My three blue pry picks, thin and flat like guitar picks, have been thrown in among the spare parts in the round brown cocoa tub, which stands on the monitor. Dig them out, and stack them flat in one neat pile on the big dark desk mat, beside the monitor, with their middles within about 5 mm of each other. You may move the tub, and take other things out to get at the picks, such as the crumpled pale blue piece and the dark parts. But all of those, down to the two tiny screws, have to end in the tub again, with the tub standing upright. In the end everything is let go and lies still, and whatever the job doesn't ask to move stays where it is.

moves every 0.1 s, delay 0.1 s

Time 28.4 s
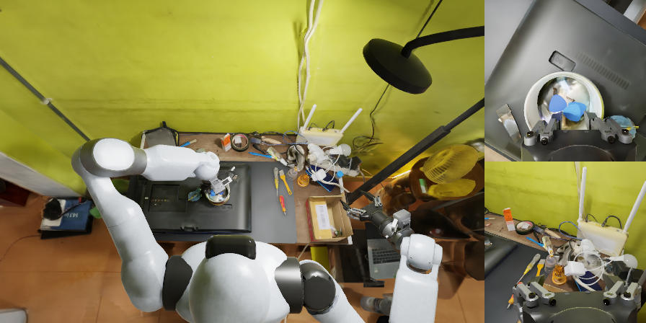C566 R607742329467558574591500541090e607715187 L473788344499600500417499445035e417646320

L501502502
L501501502
L501501502
L501501502
L501501502
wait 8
L501501502
L501502502
L501501502
L501501502
L501501502
L501501502
L501501502
L501501502
L501501502
L501501502
L501501502
L501501502
L501501501
L501501501
L501501502
L501501502500500500495
L501501502500500500495
L501501501501500500495
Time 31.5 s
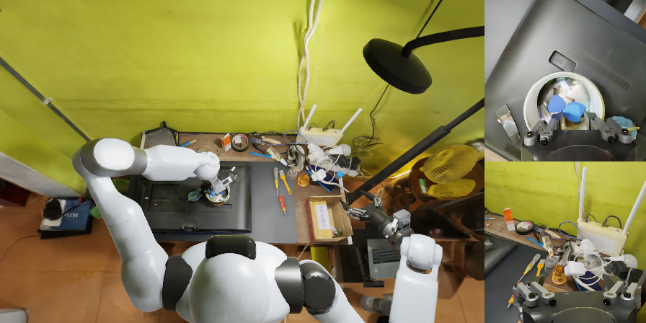C566 R607742329467558574591500541090e607715187 L473789345499600499417499445034e417647320

L501501501501500500495
L501501500500500500495
L501501500500500499495
L501501500500500499495
L501501500500500499495
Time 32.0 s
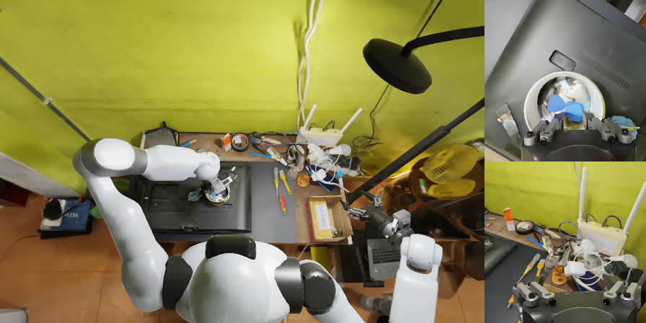C566 R607742329467558574591500541090e607715187 L473789345499600500417499444028e417647321

L501501500500500500495
L501501500500500500508
hold
hold
hold
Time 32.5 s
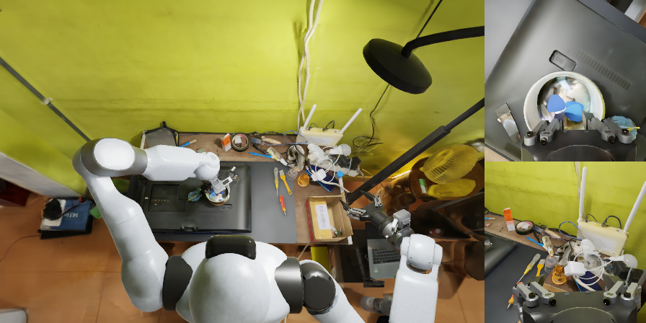C566 R607742329467558574591500541090e607715187 L473789345499600500417499444028e417647320

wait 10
L501486500
L501470500
L506462502
L512465503e493487487
L534475503e510498503
L555484505
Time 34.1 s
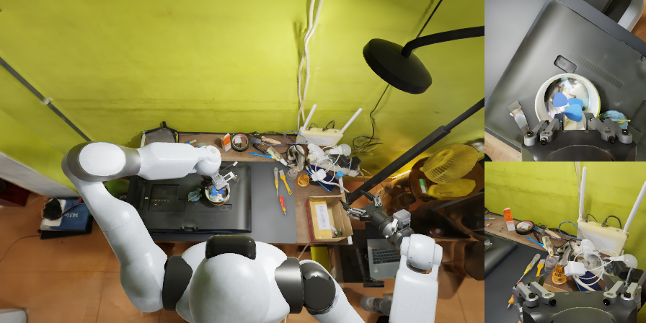C566 R607742329467558574591500541090e607715187 L476776345499600499417499444028e417642317

L570496505
L573504506e545527531
L573516505e543542534
L574524503
L565537502
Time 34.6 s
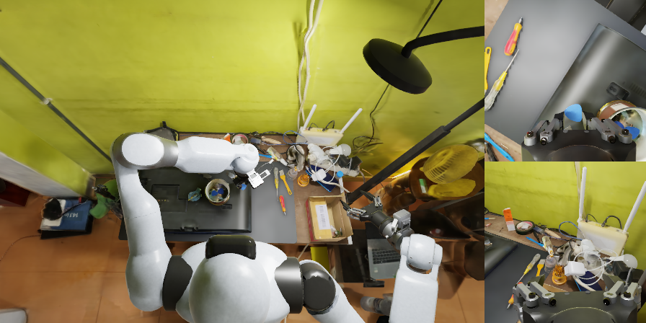C566 R607742329467558574591500541090e607715187 L510778347499600500417499444028e436654329

L557546504e542560523
L538554503e521575521
L526557497
L512544497
L506531496
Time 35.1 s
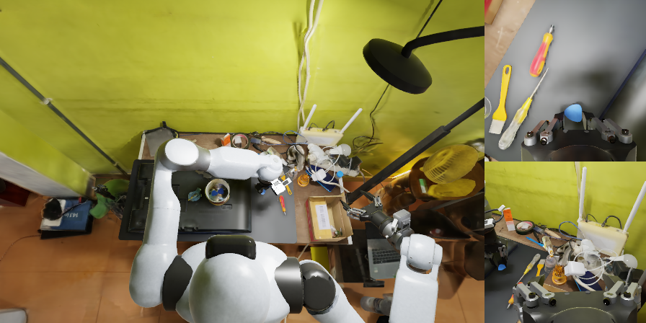C566 R607742329467558574591500541090e607715187 L530802348499600501417499445028e452682338

L502516500
L501509499
L501502501e495512500
Le495510500
hold
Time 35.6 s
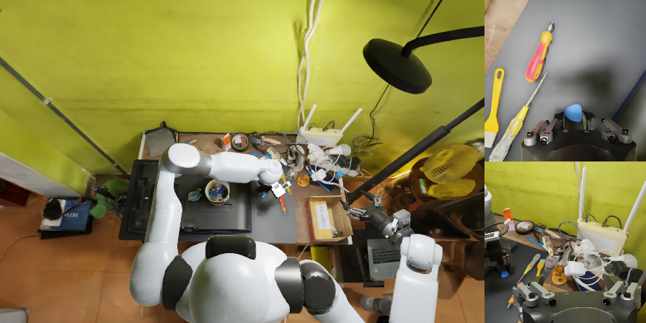C566 R607742329467558574591500541090e607715187 L531809348499600500417499445028e451692339

hold
hold
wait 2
L500500501500500500514
L500500501500500500507
hold
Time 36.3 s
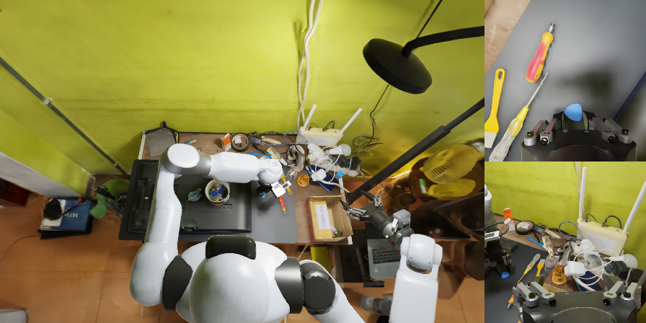C566 R607742329467558574591500541090e607715187 L531809348499600500417499444034e451693339

hold
hold
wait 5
L499486500500499500500
L499472500500498500500
L489453500502495500500
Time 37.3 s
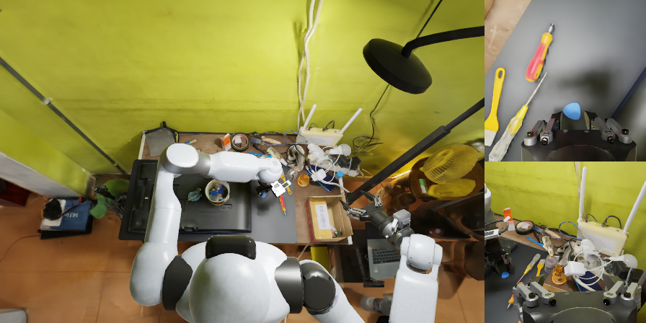C566 R607742329467558574591500541090e607715187 L530806348499600499418499443035e448691339

L477443498502492500500e464476498
L461446497502491500500e450477495
L453455494501491500500
L442467492501492501500
L439474493501492501500
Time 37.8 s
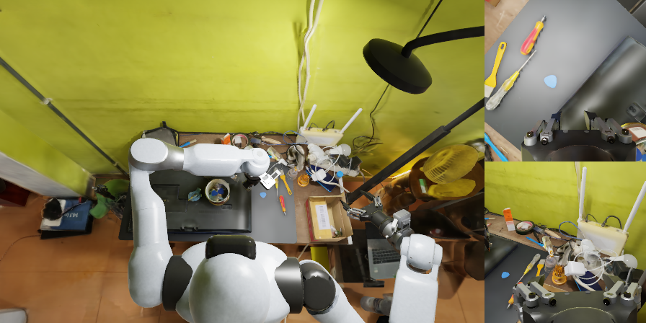C566 R607742329467558574591500541090e607715187 L513782347498600501428500431035e429679336

L435482491501492501500
L434487492501491501500
L440494492501492501500e451484470
L448498493501493501500e460485471
L463501495501496501500
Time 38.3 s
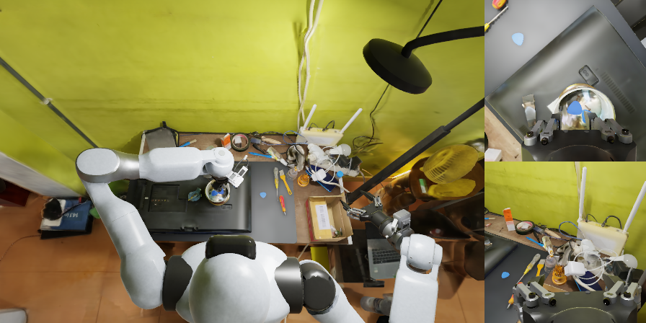C566 R607742329467558574591500541090e607715187 L481775344496600502439500420035e402672323

L476504497500497501500
L490503498
L497501499
hold
hold
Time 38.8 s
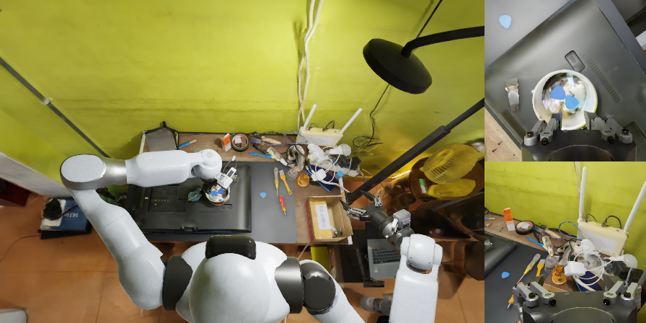C566 R607742329467558574591500541090e607715187 L473776343495600502442499418035e395671318

hold
L500512499
L501524498
L500531495
L500529498
L499519499
L500510499
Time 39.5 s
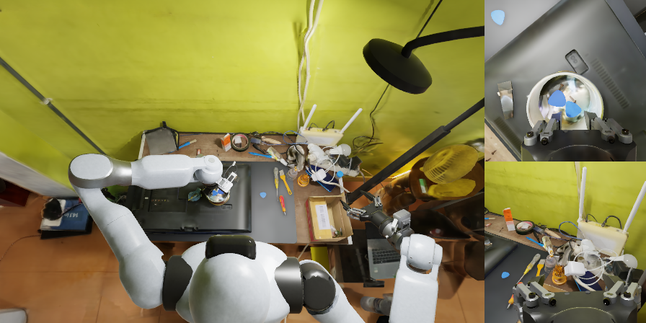C566 R607742329467558574591500541090e607715187 L473787343495600503442500418035e396675320

L500505500e504495502
L500505500e505493502
L499502501
L500502501
L500502501500500500495
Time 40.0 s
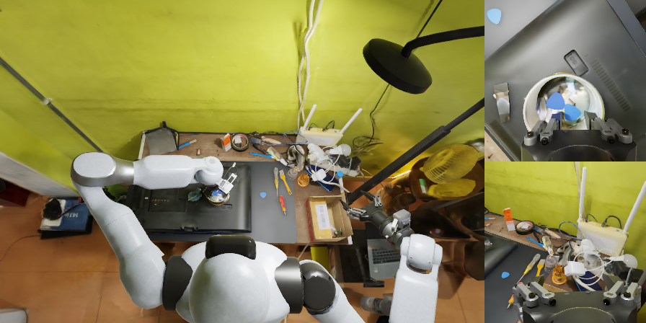C566 R607742329467558574591500541090e607715187 L473789342495600503442499418035e397675321

L500502501500500500495
L500501501500500500495
L499501501500500500495
L499502501500500500495
L500502501500500500495
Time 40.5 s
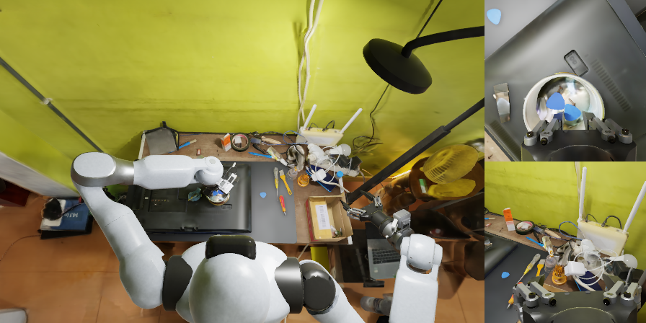C566 R607742329467558574591500541090e607715187 L473789342495600502442499418029e397675321

L500501501500500500495
L500501501500500500495
L500501501500500500495
L500501501500500500495
L500501500500500500495
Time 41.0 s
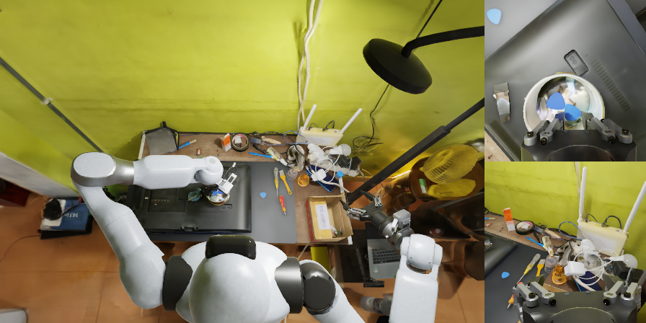C566 R607742329467558574591500541090e607715187 L473789343495600502442499419026e397675321

L500501500500500500508
hold
hold
hold
L500486500
L500471500
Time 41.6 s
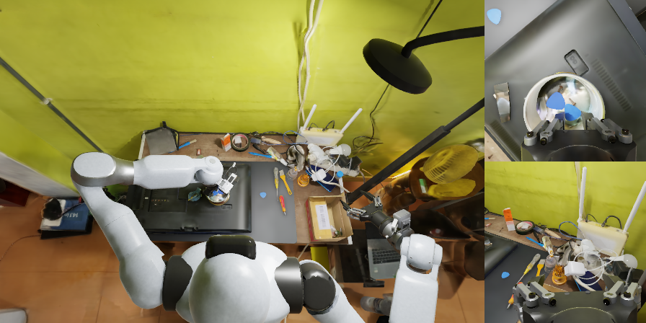C566 R607742329467558574591500541090e607715187 L473788343495600502442499418026e397674321

L505463501501504500500
L510464501501508500500
L532474503500519500500
L552482506500527499500
L565493509500532500500
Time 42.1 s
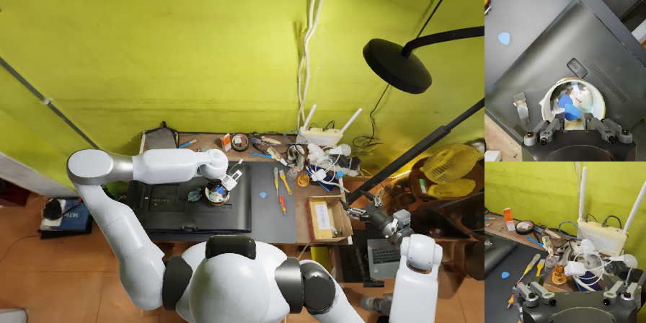C566 R607742329467558574591500541090e607715187 L481775344496600503427499431026e403666322

L569500511500535500500
L570511509500535500500
L568517510500534500500
L563530508500535500500
L558539509500535500500e550545516
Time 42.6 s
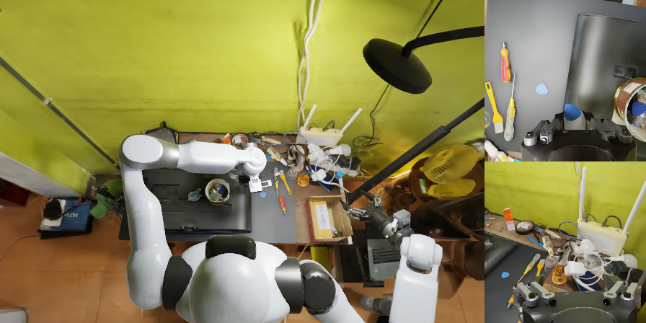C566 R607742329467558574591500541090e607715187 L516779349499600505401500489026e432669334

L539547505499530501500e533555512
L527549501499526500500
L513538499499517500500
L503527498499509500500e501533501
L500512501500503500500e494525501
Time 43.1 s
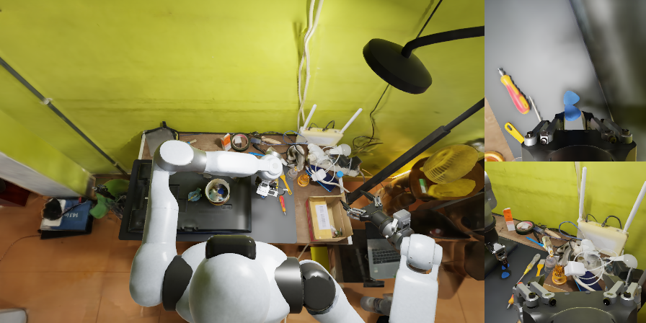C566 R607742329467558574591500541090e607715187 L531800351501600506406499535026e448687339

L500504497
L502498499
hold
hold
L498502494
L496505489
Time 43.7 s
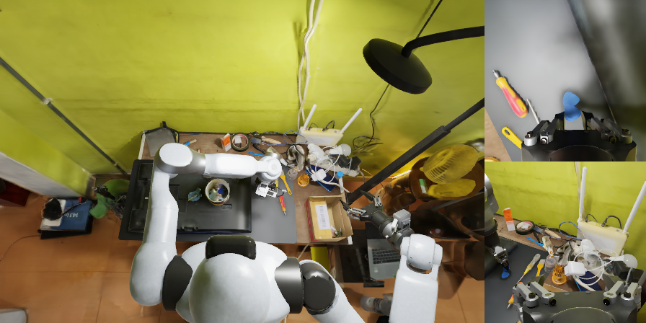C566 R607742329467558574591500541090e607715187 L531802351502600505407500536026e446694339

L496511489e492520499
L497514494e493526498
L500511494
L500506499
L500503501
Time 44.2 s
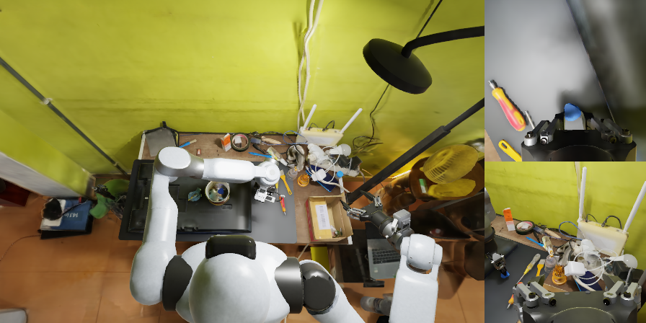C566 R607742329467558574591500541090e607715187 L530807348501600505407499536026e444700339

L500503500e496514498
L500502499e496513498
hold
hold
hold
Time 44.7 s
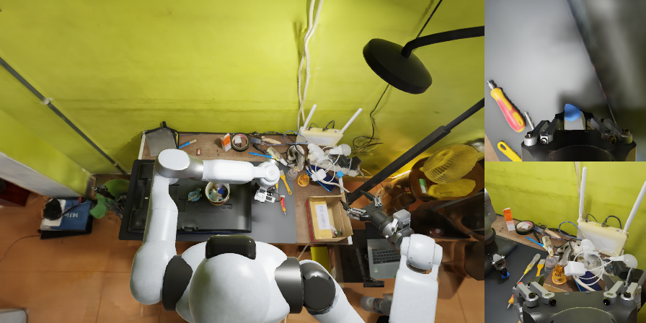C566 R607742329467558574591500541090e607715187 L530808348502600505407500536026e443704338

hold
L499500501500500500514
L500500500500501500509
L500500500500500500505
hold
hold
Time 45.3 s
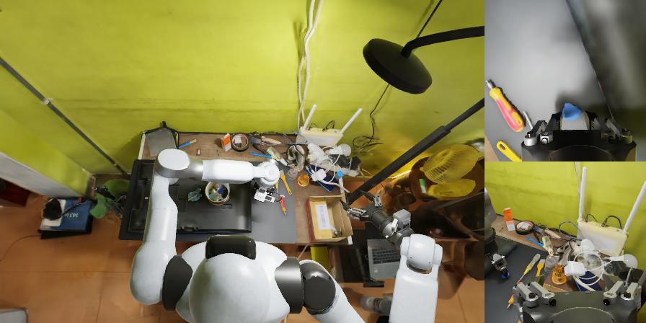C566 R607742329467558574591500541090e607715187 L530808348501600505407499536035e443703338

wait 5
L499484500500498500500
L499468500499495500500
L487449502500490500500
L473440502500485500500
L455445501500483500500
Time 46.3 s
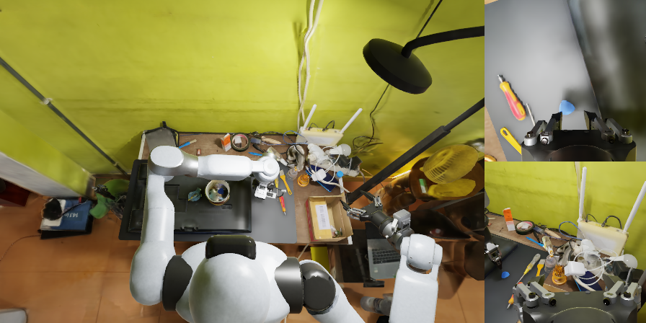C566 R607742329467558574591500541090e607715187 L526794347500600503403499525035e437697338

L445455499500483500500
L435469497499483500500e439468481
L433476497499483499500e437469474
L435486498499485500500
L442493497499487500500
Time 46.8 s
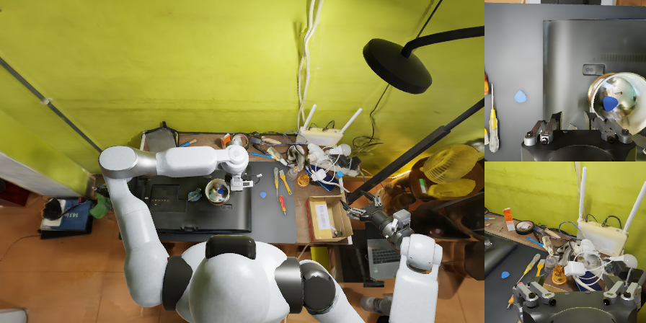C566 R607742329467558574591500541090e607715187 L496776346500600501400500493035e410683330

L459500496499490500500
L472502497500493500500e481484485
L487502498e494484493
L494499501
hold
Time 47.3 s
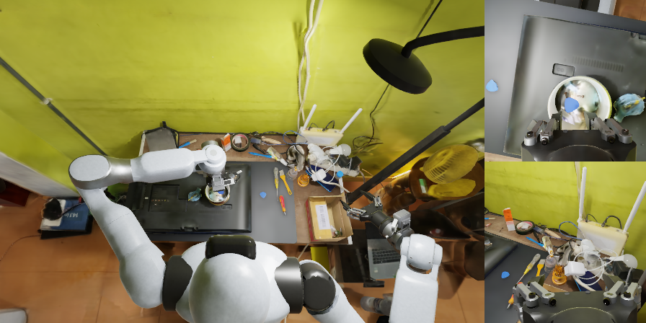C566 R607742329467558574591500541090e607715187 L480776345500600500402500480035e396679321

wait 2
L500512500
L501525499
L499531496
L499528498e507506506
L499518500e507499505
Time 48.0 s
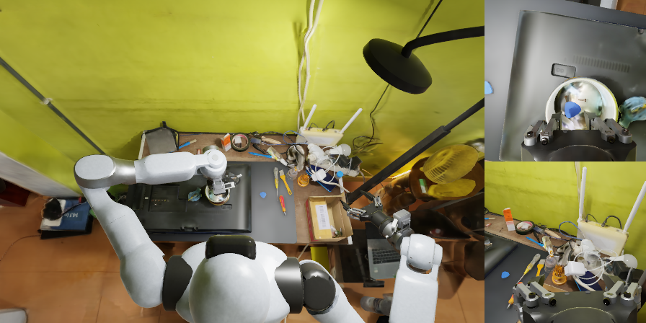C566 R607742329467558574591500541090e607715187 L481785345500600500402500480035e397681322

L498510501
L499504502
L500504501
L500503500
L500502501
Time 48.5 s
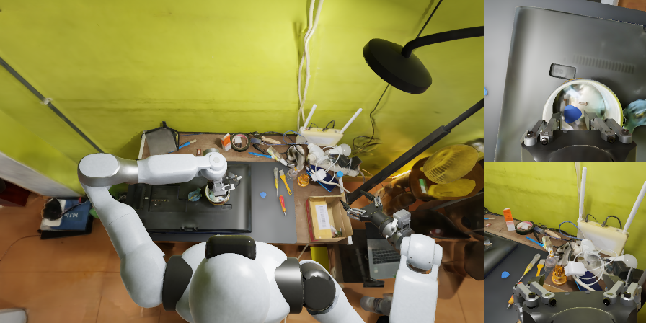C566 R607742329467558574591500541090e607715187 L480789345500600500402500480035e398681323

L500501501500500500495
L500501501500500500495
L500501500500500500495
L500501500500500500495
L500501500500500500495
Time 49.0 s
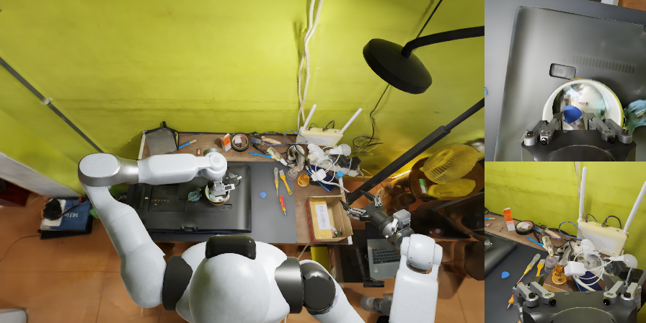C566 R607742329467558574591500541090e607715187 L480789345500600500402500480030e398681323

L500501500500500500495
L500501500500500500495
L500501500500500500495
L500501500500500500495
L500501500500500500508
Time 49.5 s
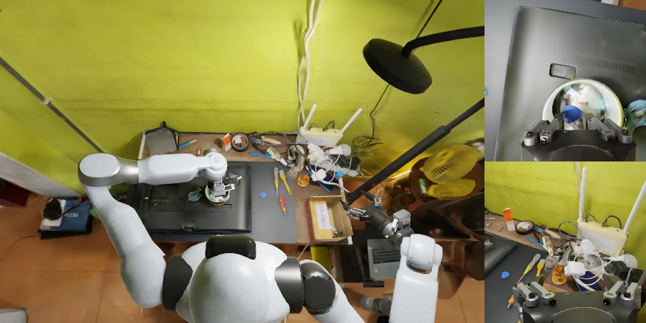C566 R607742329467558574591500541090e607715187 L480789345500600500402500480027e398681323

hold
hold
hold
L500486500
L500473500
L503463503501502500500
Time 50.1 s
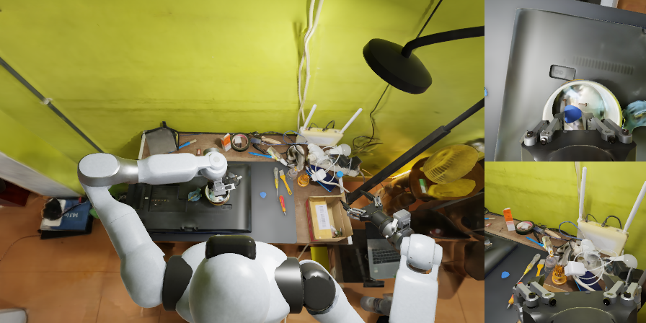C566 R607742329467558574591500541090e607715187 L480786344500600499402500479027e399680323

L506463503501504500500
L525471504501508500500
L543480506501512500500e539481519
L557491508501516500500e555486526
L562499511501517501500
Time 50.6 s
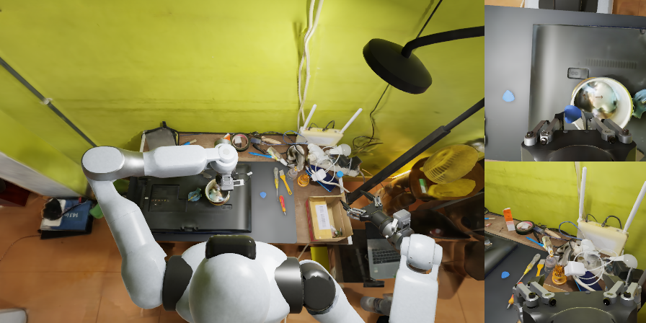C566 R607742329467558574591500541090e607715187 L493774346500600499400500494027e408674327

L565511510500517500500
L564518510500517500500
L556531508500517500500
L551540507500517500500
L532546504500514500500
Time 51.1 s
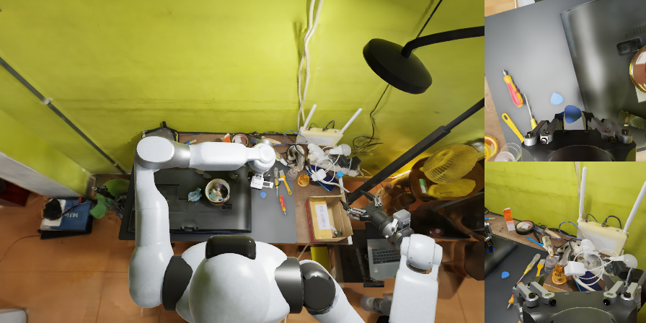C566 R607742329467558574591500541090e607715187 L524783350500600500404500526027e438679337

L519546503500512500500e519545503
L505535502500507501500e505541501
L503524498499503500500
L501509500
L500502500
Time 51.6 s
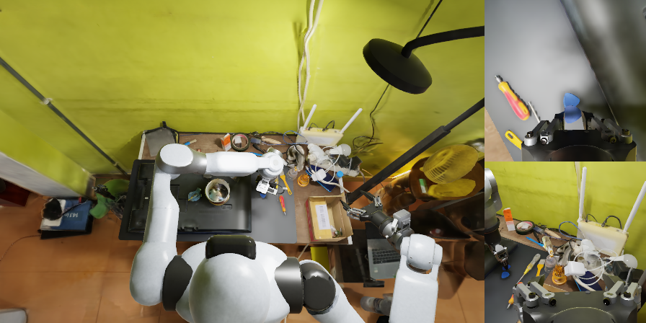C566 R607742329467558574591500541090e607715187 L532801351500600501409499541027e447695339

hold
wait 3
L498503496
L496506490
L496512490
L497515493e495520498
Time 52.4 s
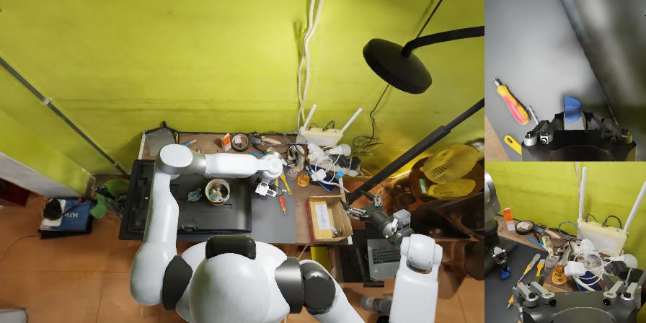C566 R607742329467558574591500541090e607715187 L531803349500600501409499541027e446696339

L498512497e496520498
L499508497
L500504500
L499504501
L499503501
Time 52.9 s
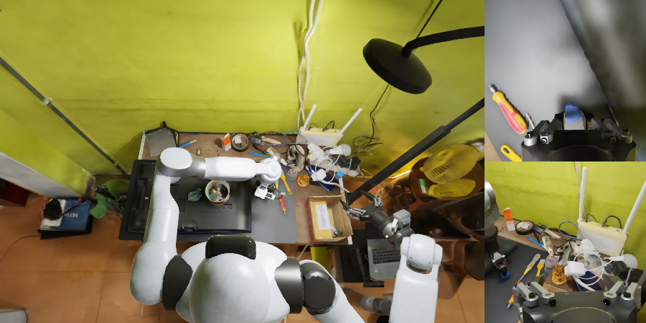C566 R607742329467558574591500541090e607715187 L531807348500600501409499541027e445701338

L499502499
hold
hold
L500501499499500500514
L500501499499500500508
hold
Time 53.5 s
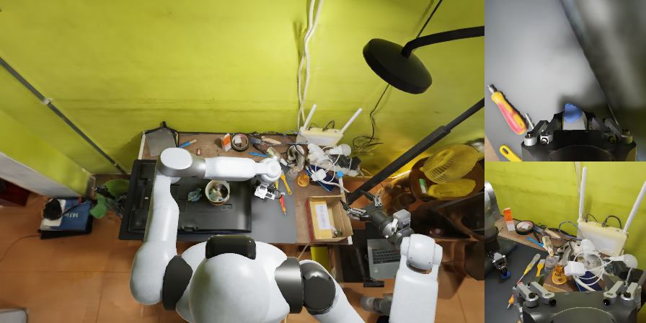C566 R607742329467558574591500541090e607715187 L530807348500600500409500541033e445702338

hold
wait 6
L499487501500494500500
L498475501500489500500
L488466510501478500500
L478466514501468500500
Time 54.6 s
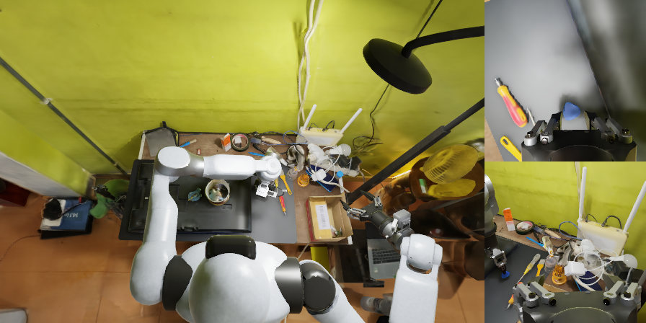C566 R607742329467558574591500541090e607715187 L529802348500600499404500529036e443699338

L468472519501464500500
L466477519501464500500
L462484520501464501500
L462487520501465500500
L461490520500465500500e469486492
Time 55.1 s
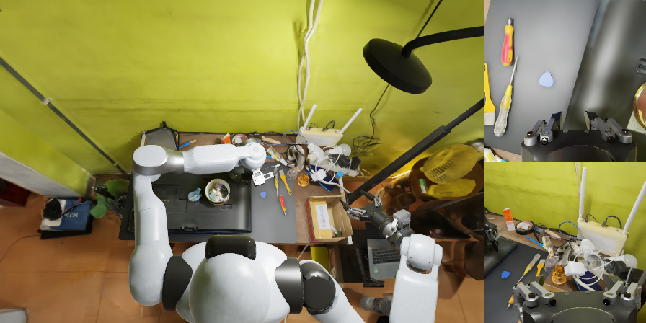C566 R607742329467558574591500541090e607715187 L513791357500600500407500464036e428695337

L460492520500464500500e471484492
L464494521501469501500
L468497516500473501500
L479497512500481500500
L485498509500487500500e491490496
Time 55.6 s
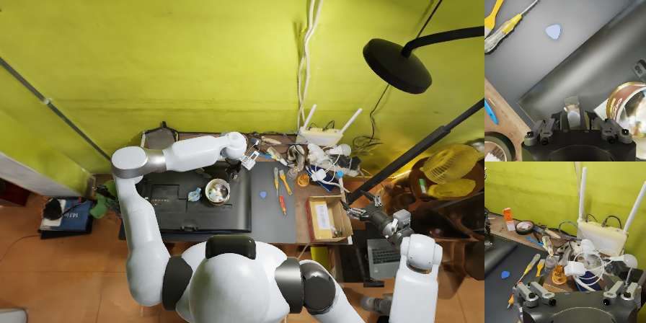C566 R607742329467558574591500541090e607715187 L496788365499600499440499420036e415691333

L494499504500494500500e497490499
L495499504
L498499501
L499499501
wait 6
L499510500500498500500
L500521500500496500500
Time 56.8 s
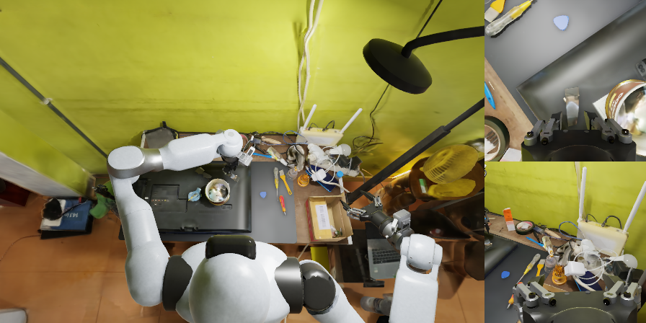C566 R607742329467558574591500541090e607715187 L493788367500600500447500415036e414689332

L499524499500497500500
L500519499
L501511499e504498502
L501508499e505494502
L500503501
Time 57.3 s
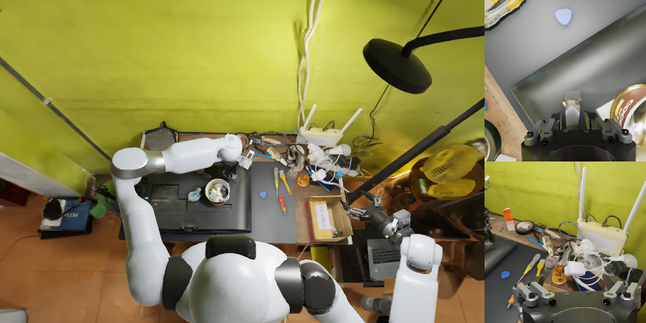C566 R607742329467558574591500541090e607715187 L493796366500600500450500414036e414693333

hold
L501500501500500500494
L501500501500500500494
L501500500500500500488
L500500500500500500488
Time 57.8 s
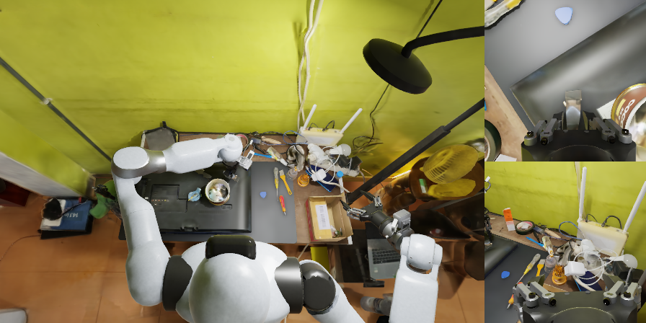C566 R607742329467558574591500541090e607715187 L493797367500600500450500414030e415692333

L500500500500500500488
L500500500500500500488
L500500500500500500488
L500500500500500500494
L500500500500500500494
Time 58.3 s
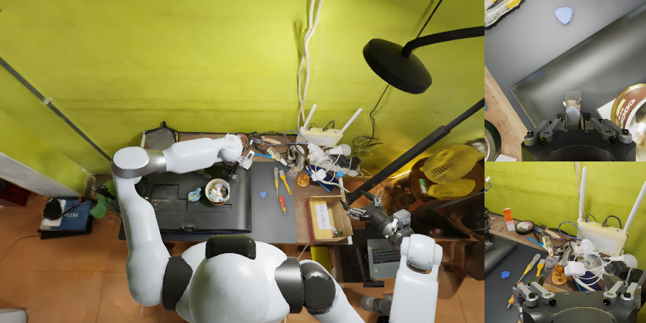C566 R607742329467558574591500541090e607715187 L493797367500600500450500414021e415691333

L500500500500500500494
L500500500500500500504
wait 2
L500486500
L500471500
L498456498500496500500
L495449494500492500500
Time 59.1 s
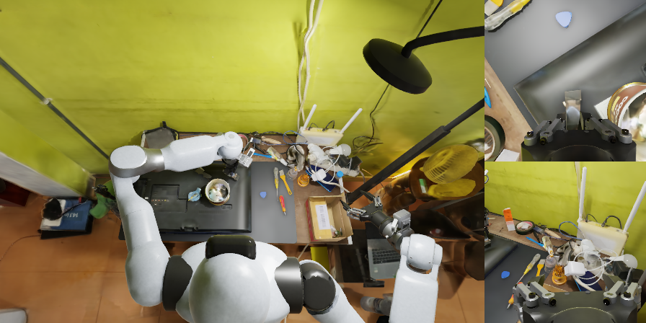C566 R607742329467558574591500541090e607715187 L493789366499600499451499413021e414685332

L485455479500488499500
L476464466501485499500e498398471
L462482461502485503500e505398464
L456494458502485504500e505418462
L463511467500489504500
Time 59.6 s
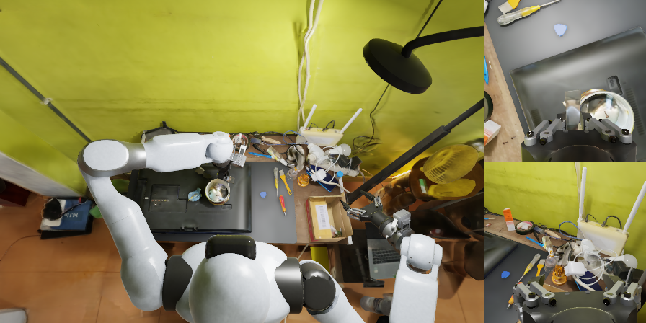C566 R607742329467558574591500541090e607715187 L485773353502600500474500404021e412655323

L479522478499493502500
L491531489499497501500e509504507
L496536493e515508513
L498527496
L498516498
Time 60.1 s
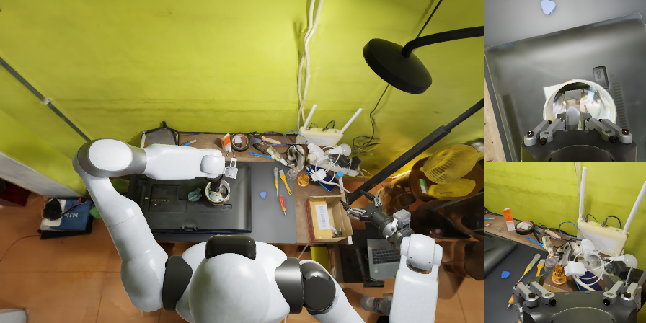C566 R607742329467558574591500541090e607715187 L478785345500600500482500402021e416648321

L500507499e509495501
L500503499e509493500
L498500501500500500514
L499500500500500500509
L499500500500500500506
